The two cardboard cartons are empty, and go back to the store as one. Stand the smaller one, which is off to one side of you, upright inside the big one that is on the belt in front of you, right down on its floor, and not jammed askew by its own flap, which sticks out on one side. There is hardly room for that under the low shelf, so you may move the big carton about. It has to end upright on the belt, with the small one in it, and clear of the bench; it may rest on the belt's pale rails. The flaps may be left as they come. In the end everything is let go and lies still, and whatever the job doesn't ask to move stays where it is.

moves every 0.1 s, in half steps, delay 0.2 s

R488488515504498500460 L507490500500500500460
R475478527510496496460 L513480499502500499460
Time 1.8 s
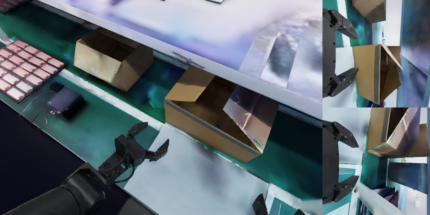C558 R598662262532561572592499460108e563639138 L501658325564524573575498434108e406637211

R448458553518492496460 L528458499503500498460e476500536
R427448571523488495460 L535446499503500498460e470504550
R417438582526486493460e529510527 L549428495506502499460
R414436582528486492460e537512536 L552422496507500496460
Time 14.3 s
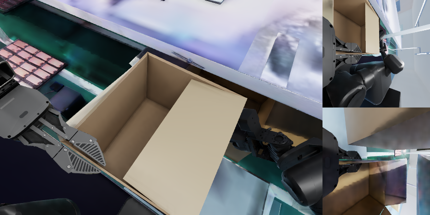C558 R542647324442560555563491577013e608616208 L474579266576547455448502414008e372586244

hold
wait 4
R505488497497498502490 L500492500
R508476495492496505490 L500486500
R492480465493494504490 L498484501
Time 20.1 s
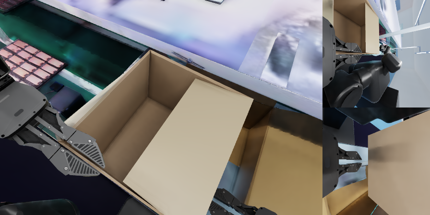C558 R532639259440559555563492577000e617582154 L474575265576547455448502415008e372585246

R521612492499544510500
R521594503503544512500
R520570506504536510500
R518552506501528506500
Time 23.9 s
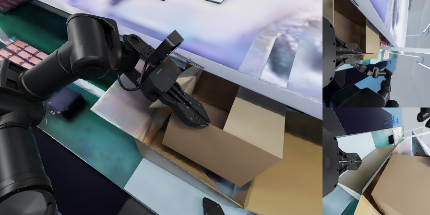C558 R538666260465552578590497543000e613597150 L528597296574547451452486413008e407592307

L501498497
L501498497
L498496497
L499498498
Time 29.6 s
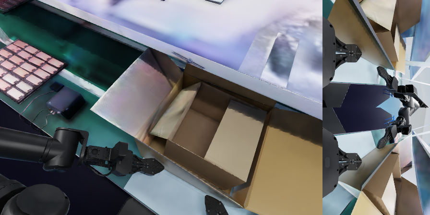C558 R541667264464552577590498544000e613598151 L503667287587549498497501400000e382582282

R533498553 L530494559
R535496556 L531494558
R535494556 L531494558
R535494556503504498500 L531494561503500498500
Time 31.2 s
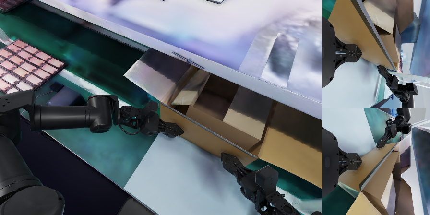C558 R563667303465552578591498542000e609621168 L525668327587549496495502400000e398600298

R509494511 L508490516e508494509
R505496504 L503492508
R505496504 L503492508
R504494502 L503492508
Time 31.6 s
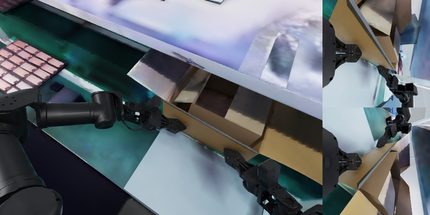C558 R565667305466552578591498541000e608622171 L526668328587549497495502400000e400601300

R504494502 L503492508
R504496502 L503494505
R502496503 L503494505
L502496503
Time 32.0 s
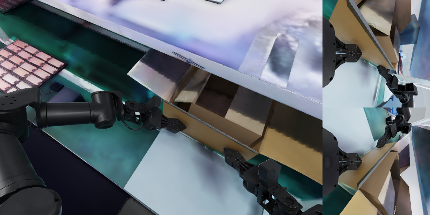C558 R565667305466552579591498541000e609622171 L526668329587549497495502400000e400600300

hold
hold
hold
R495488484 L487488487
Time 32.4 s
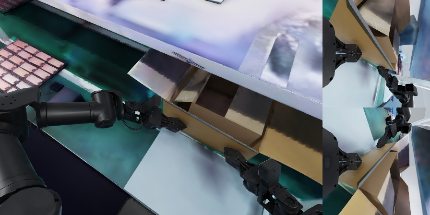C558 R565666305466551579591497541000e609620169 L526666329587549498496503400000e398598298

R491476466502500499500 L474476474
R480462437 L454462453
R472456416 L440452438
R475462429 L449462445
R480476444 L464474454
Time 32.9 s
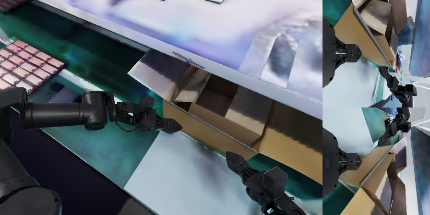C558 R562657293467550580592496540000e612612162 L516658322588548499496504400000e391592293

R488492470 L482492471
R493502485 L493502485
R497504495 L496508490
R495502496 L497508492
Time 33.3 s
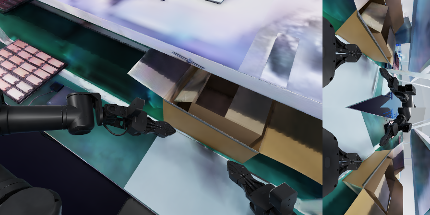C558 R561655288467551580591496541000e614605158 L513654318588548499496504400000e387588288

R495502496 L497508492
R495502496 L497508492
R496502498 L497506495
L498504497
hold
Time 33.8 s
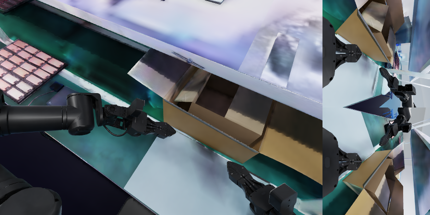C558 R561655288467551579591496541000e614604157 L513655318587548498496503400000e387588288

hold
hold
hold
hold
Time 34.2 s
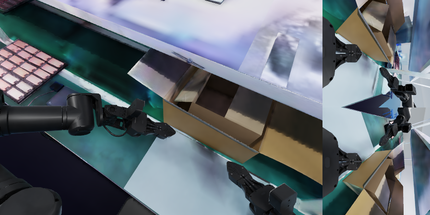C558 R560655288467551579591496541000e614604157 L513655317587549498496503400000e387588288

hold
hold
hold
hold
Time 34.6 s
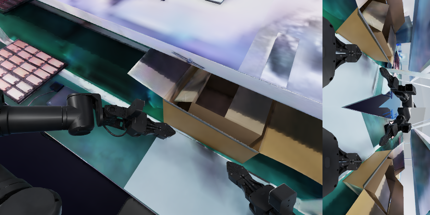C558 R560655288467551579591496541000e614604157 L513655317587549498496503400000e387588288

hold
hold
hold
hold
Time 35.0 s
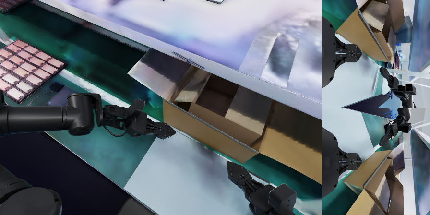C558 R560655288467551579591496541000e614604157 L513655317587549498496503400000e387588288

done
